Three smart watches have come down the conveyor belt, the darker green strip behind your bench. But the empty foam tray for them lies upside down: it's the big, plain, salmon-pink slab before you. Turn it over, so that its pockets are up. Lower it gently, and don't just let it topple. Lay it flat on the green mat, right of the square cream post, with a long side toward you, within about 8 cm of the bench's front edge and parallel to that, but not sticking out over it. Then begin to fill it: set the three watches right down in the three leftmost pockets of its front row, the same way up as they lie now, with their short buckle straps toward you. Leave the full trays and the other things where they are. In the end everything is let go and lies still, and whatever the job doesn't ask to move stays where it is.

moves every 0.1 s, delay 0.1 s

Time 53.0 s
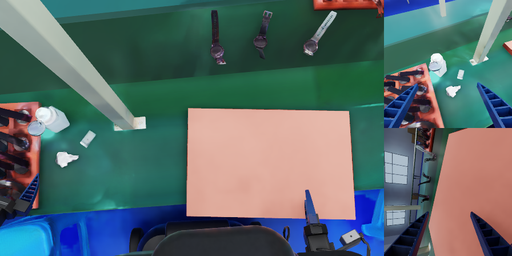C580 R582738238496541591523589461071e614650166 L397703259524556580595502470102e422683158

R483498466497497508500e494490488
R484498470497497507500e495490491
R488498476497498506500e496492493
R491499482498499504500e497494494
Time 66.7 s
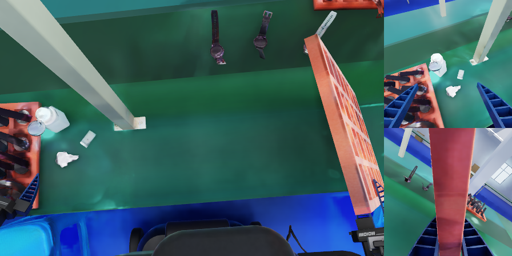C580 R600686251487513598582445518024e628618203 L397703259524556580595502470102e422683158

R501513499500500490490
R502515498500500489490
R502512499500500491490
R501513499500500491490e498506483
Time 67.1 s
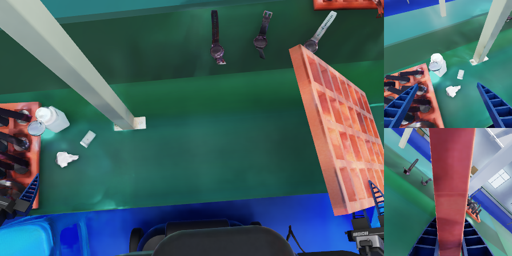C580 R600691251488515598573434518024e628621199 L397703259524556580595502470102e422683158

R501514499500500490490e497507481
R503514497499500489490
R502513498499500491490
R501514498499500491490
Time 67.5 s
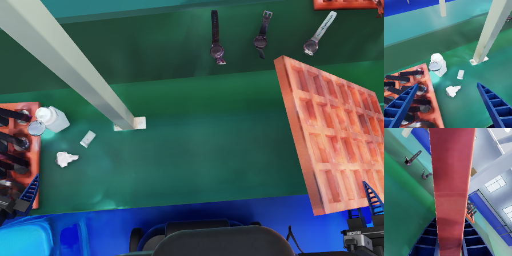C580 R600696250490516598562424519024e628624193 L397703259524556580595502470102e422683158

R501515499499500491490
R501516499499500491490
R501515499499499490490
R501515498498499491490
